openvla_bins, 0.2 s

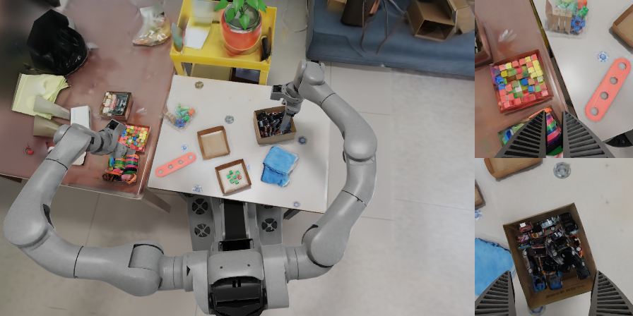R 201 -185 1314, -12 32 94, 13 -93 33, 119. L -453 -33 1256, 13 9 99, 88 44 -15, 23. Camera 1329, -1 -31 -95

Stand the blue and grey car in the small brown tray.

141 129 130 130 134 99 254 128 128 128 128 128 128 48
